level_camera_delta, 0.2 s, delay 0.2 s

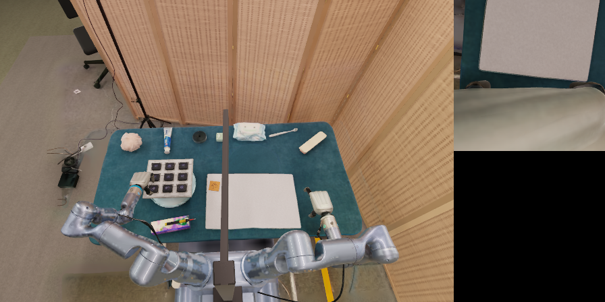R 370 1145 429, -39 90 22, -12 -29 95, 103, tips -24 69 138, -34 157 144, -32 80 87, -47 77 77, -62 78 66. L -386 1163 525, 31 95 2, -3 -1 100, 52, tips 1 85 127, 17 131 143, 24 77 98, 36 78 78, 52 78 69. Camera 1287, -1 85 53, 100 1 0

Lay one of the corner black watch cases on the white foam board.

L501519499500499501496t500500500i500500500
